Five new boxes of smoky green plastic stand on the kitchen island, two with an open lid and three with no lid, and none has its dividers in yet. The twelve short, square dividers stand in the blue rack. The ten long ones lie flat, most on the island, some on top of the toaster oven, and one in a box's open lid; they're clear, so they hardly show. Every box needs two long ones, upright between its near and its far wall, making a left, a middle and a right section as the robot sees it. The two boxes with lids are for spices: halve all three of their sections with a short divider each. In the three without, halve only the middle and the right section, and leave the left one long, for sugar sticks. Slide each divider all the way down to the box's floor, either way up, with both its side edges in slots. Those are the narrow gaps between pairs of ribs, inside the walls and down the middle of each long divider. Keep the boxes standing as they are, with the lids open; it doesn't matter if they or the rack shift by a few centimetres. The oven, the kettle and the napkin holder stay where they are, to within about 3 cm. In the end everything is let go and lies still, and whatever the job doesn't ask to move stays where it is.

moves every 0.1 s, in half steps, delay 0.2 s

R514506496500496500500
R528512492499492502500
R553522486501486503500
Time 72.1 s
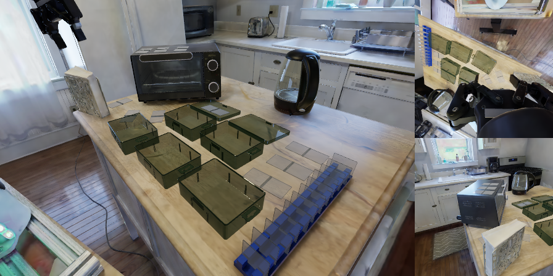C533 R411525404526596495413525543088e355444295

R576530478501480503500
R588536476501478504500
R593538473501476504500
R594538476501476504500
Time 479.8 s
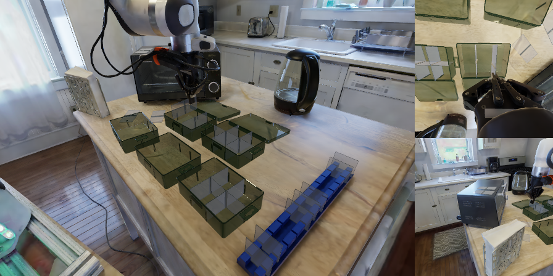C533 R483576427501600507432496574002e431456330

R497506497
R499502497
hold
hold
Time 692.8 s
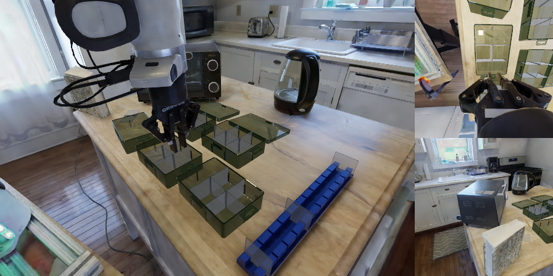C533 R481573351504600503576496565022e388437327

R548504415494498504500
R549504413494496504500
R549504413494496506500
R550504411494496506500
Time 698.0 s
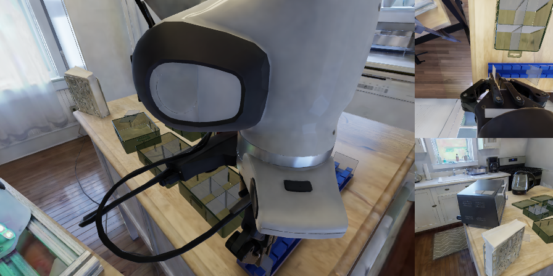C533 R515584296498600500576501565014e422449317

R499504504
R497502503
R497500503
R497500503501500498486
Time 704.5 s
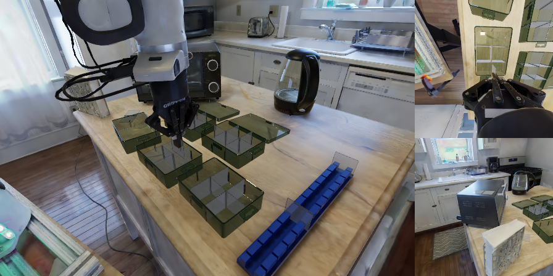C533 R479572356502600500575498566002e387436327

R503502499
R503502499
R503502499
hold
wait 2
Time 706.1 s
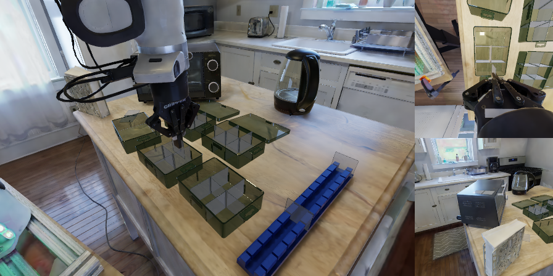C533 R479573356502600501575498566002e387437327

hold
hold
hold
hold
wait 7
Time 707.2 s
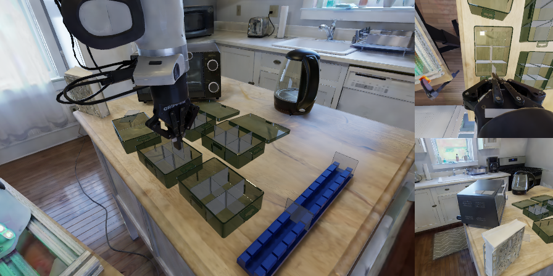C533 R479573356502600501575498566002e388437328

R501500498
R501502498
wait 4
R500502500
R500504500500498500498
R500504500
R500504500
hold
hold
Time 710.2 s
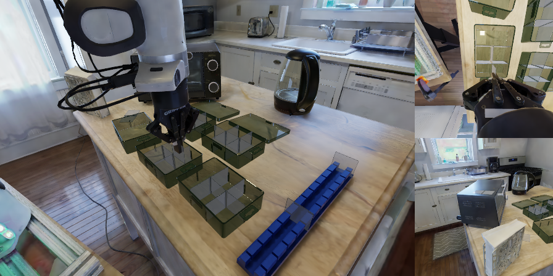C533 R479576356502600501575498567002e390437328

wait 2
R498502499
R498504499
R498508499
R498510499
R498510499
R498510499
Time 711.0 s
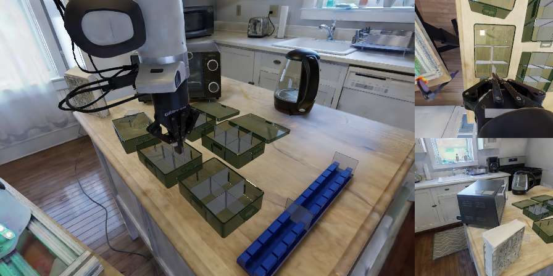C533 R479577356502600501575498567002e391437328

R498506499
R496504499
hold
hold
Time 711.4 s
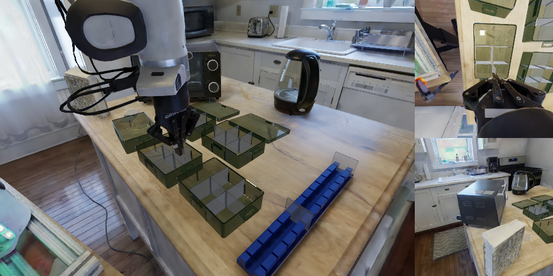C533 R479578356502600501575498567002e391437328

R498502499
R498504499
R498504499
R498504499
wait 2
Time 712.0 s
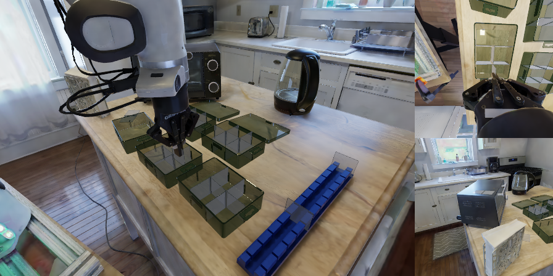C533 R479578356502600501574498567002e392437328

hold
R500504500
R500504500
R500504500
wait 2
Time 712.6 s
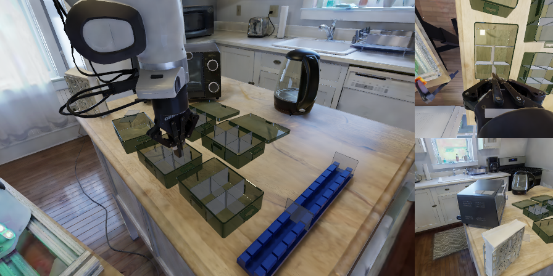C533 R479579356502600501574498567002e392437328

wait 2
R499500502
R499504502
R499504502
R499506502
R499508502
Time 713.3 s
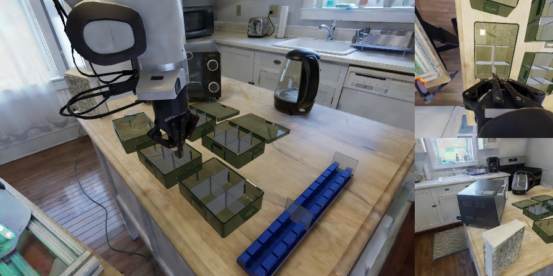C533 R479580355502600501574498567002e393437328

R499508502
R499510502
R499510502
R499510502
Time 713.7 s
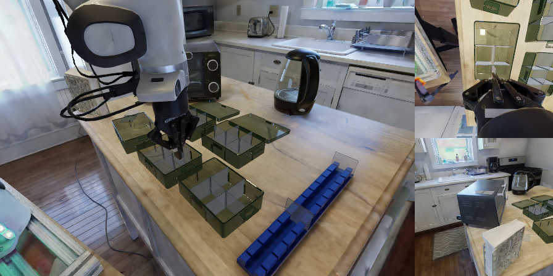C533 R479580356502600501574498567002e393438328

R499510502
R499508502
R499508502
R499506502
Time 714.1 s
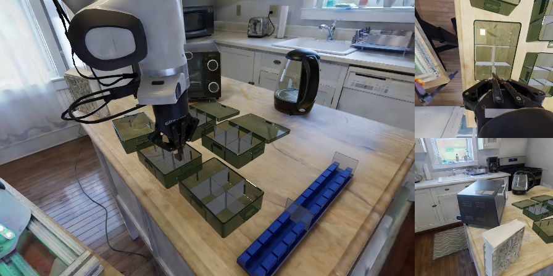C533 R478582356502600501574498567002e394438329

R499504502
R500502500
hold
hold
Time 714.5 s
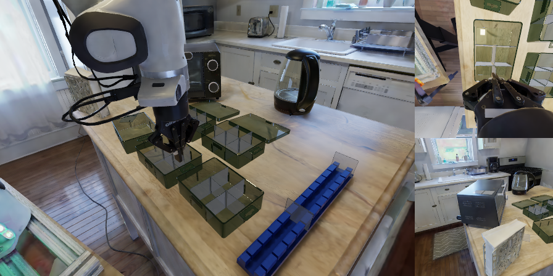C533 R479582356502600501574498567002e395438329

R499506502
R499510502
R500516500
R500520500
R500520500
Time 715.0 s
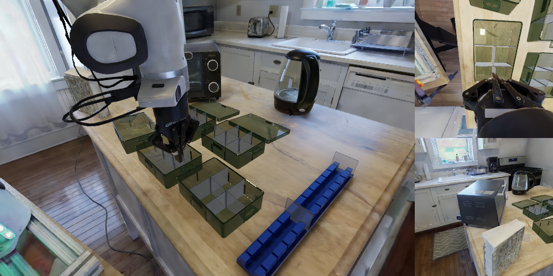C533 R478584356502600501574498567002e396438329

R502520501
R502516501
R502512501
R502506501500500500520
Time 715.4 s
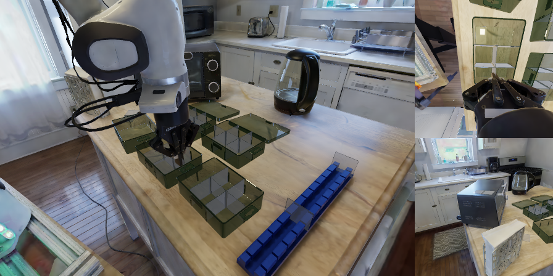C533 R478586356502600501574498567002e398439329

R503502499500500500520
R503500499500500500518
R503498499500500500509
hold
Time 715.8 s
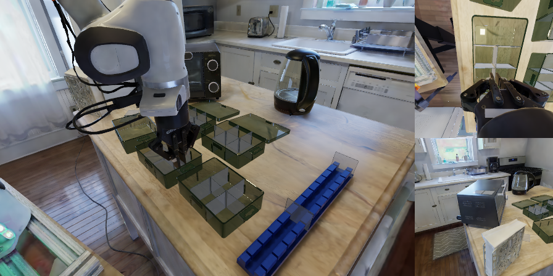C533 R478587356502600501574498567021e399439330

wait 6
R502486501
R502474501
R499444502
R495414503
R484398522499488502500
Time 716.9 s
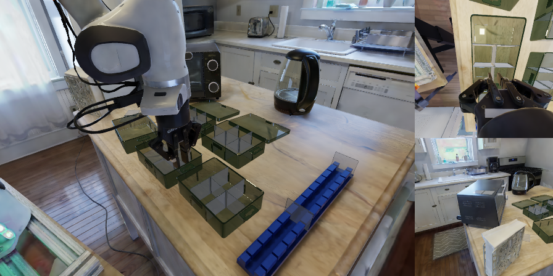C533 R480586356503600501575497567022e397439329

R473392544501480503500
R463410568501468503500
R456428585503462503500
R456450585503462505500
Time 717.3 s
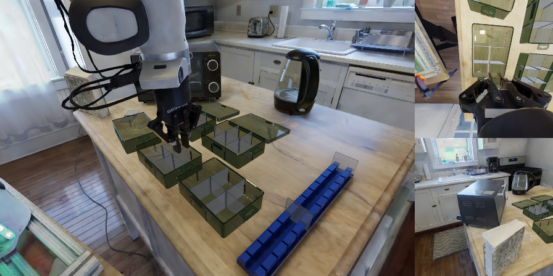C533 R480572360504600500570498572022e389437328

R456458585504462506507
R458462585504460508507
R462464580504462508505
R460462584504460508500
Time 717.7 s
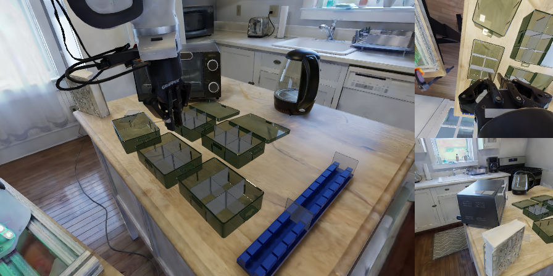C533 R475566372504600500555498584029e383436329

R459460588504460506500
R461460582504462506500
R458460583502462507505
R458458585502460507505
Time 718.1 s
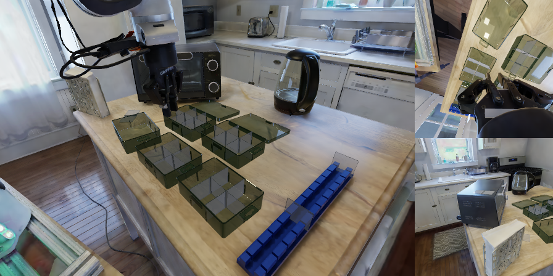C533 R471561384504600500538498592029e381436330

R461460582502462507500
R460460584502460507500
R460462586502458507500
R462466580501460509500
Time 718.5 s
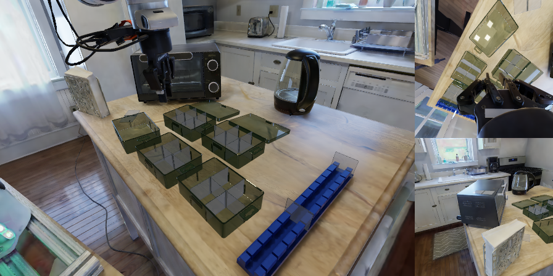C533 R467556395504600500521499598034e380436330

R462468585501460509506
R463468589501458509506
R467472584501460509500
R465472588501460511500
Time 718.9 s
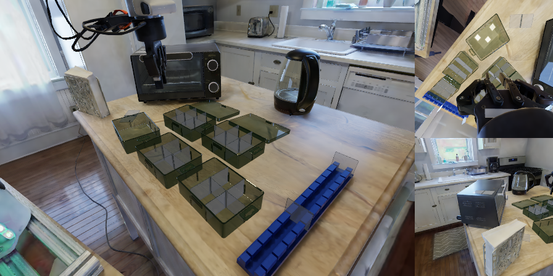C533 R463551406504600501502499600040e380436332

R465472590499458510500
R467472584499460508500
R468472586498458508505
R468470586498456508505
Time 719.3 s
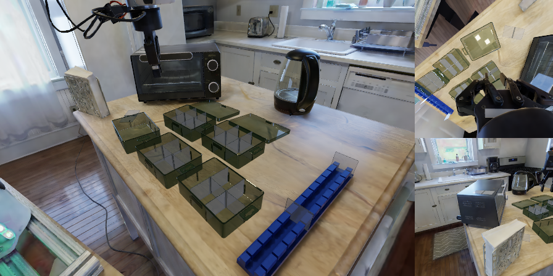C533 R459546419503600502484499599040e382437334

R472472581498460508500
R471472585498458508500
R470472587496456505500
R472474581496458505500
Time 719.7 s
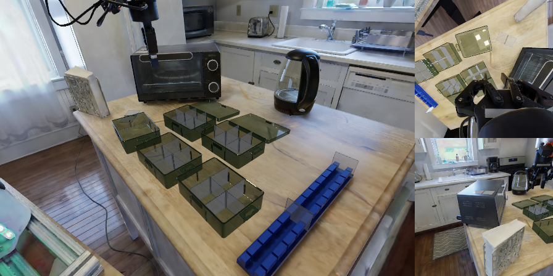C533 R455541430503600502466499594045e386438337

R468476586496458505505
R467476588496456507505
R469480583496460507500
R470484587496458507500
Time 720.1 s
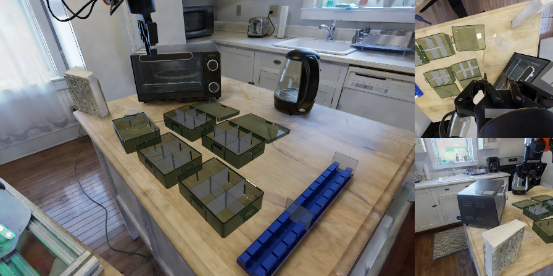C533 R451537442503600502449500586050e390439341

R469488591496454507500
R471492583496458507500
R469496589496458507505
R468498593496456505505
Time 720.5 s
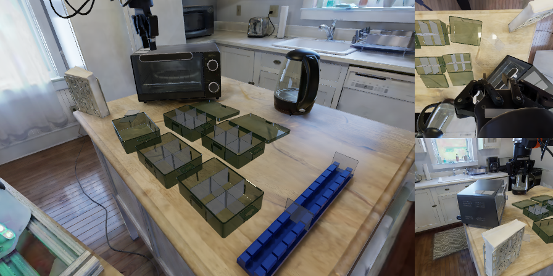C533 R448534453503600502434500575050e395442347

R469500584496458505500
R465500588496456505500
R464500591496454507500
R469500583496460507500
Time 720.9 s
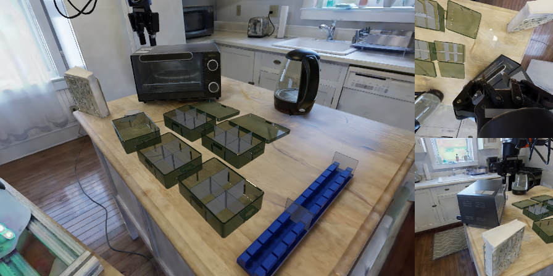C533 R444534465503600502421501561055e400446354

R467502588496458507506
R466502594496456505506
R468502586496458505500
R465504588496458505500
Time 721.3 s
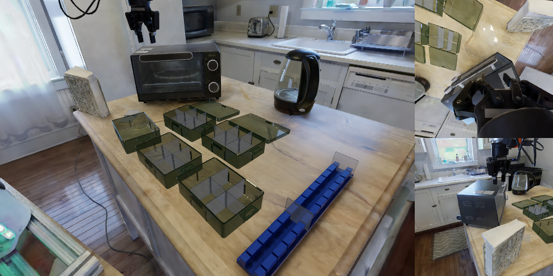C533 R441533476502600502411501545062e405451361

R467504584496460505500
R468502580496462505500
R470502566496468505500
R473504557496472505504
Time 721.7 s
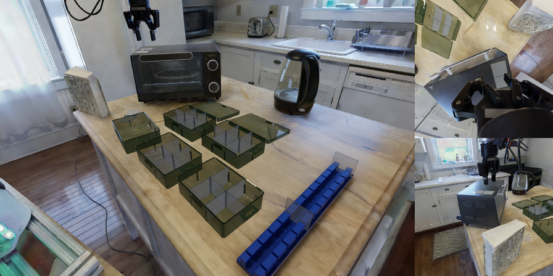C533 R438533487503600502404502529062e408458370

R474504548496474505500
R476502543496476505500
R475502538496478505500
R474502534497480503500
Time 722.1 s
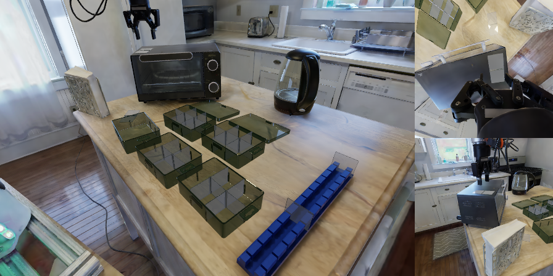C533 R436533494502600501402502520066e408464376

R473502531497482503500
R474502529497482503500
R474502529497482503500
R476504524497484503500
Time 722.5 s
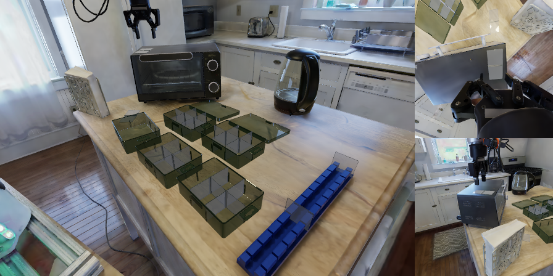C533 R436533498502600501401501514066e408468380

R477504518497488503500
R479504512497490503500
R479504508497490503500
R479502506497490503500
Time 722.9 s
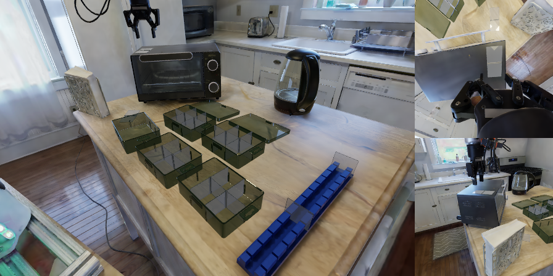C533 R435533499501600501401501512066e408471382

R477502505497490503500
R479502506497492501500
R486502506
R495502503
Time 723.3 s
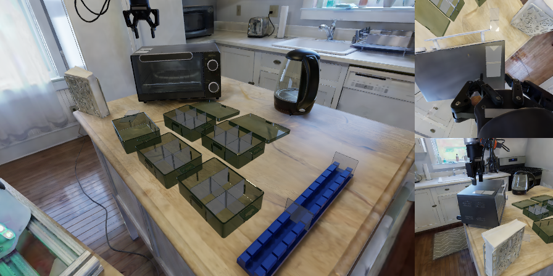C533 R433533500500600500400500509066e408472383

hold
R507500498
R505500497
hold
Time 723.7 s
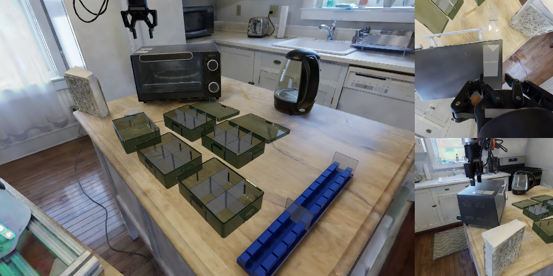C533 R432533500500600500400500507066e407473384

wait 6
R499510496
R501520492500498500500
R500534487
R500540487502496501500
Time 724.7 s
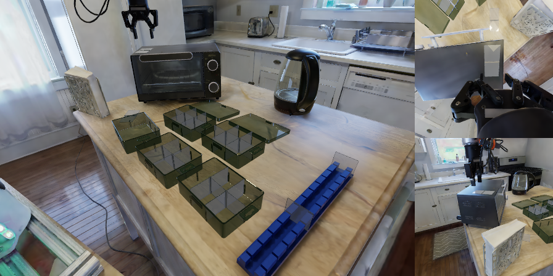C533 R433534500500600500400500507066e407473384

R502540486
R502528486
R500520487
R497514489
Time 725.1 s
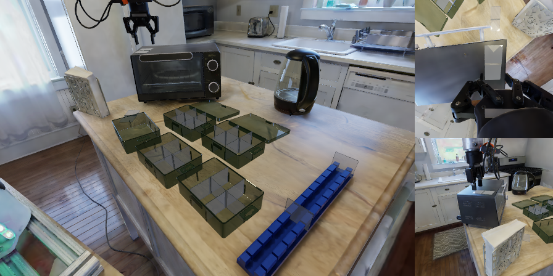C533 R433541500500600499400500506066e408473384

R497512491
R497512491
R497512491
R499514491
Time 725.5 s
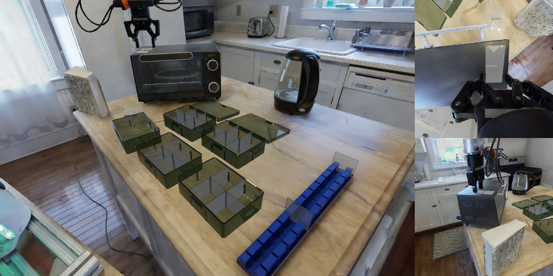C533 R433543499500600499400500506066e409472383

R499510491
R499506491
R499500491
R498498493
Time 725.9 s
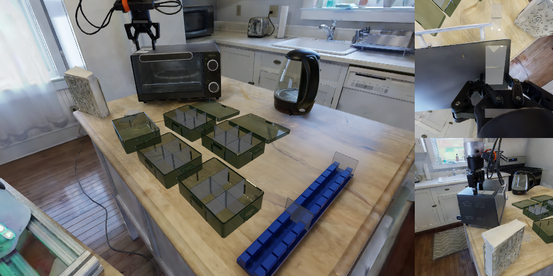C533 R433545499500600499400500506066e409472383

R498498493
R498498493
R497500491
R494500492
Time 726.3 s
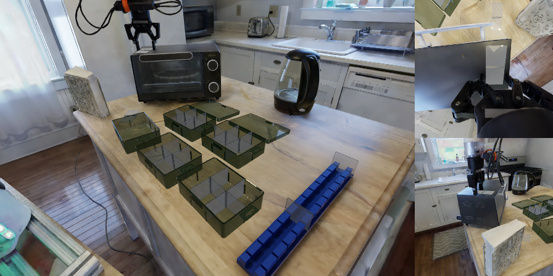C533 R433545499500600500400500506066e409471382

R494502494
R494502498
R496502501499498502474
R497502503499498502474
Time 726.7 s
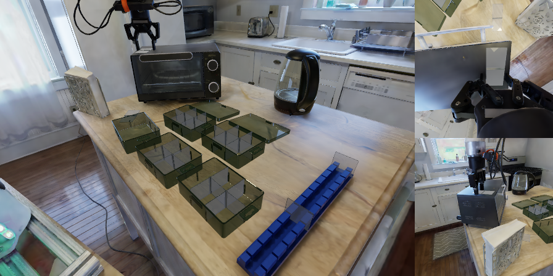C533 R433545498501600500400501506066e409470381

R499500504500498500478
R501504503500498500487
R503506503498498499490
R503506503498498499490
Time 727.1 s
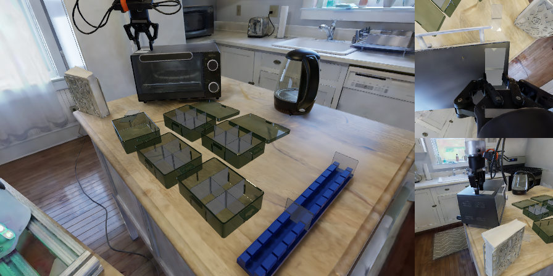C533 R432544498500600501400500505050e409469381

R503506503498500499490
R503506503
R503506503
R503506503
R503504503
R503504503
R503504503
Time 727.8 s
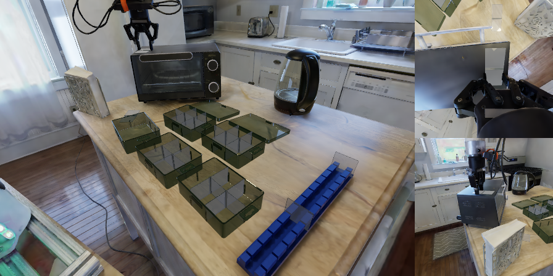C533 R432544498500600500400500505050e409469381

R503504503
R503504503
R501504503
R501504503
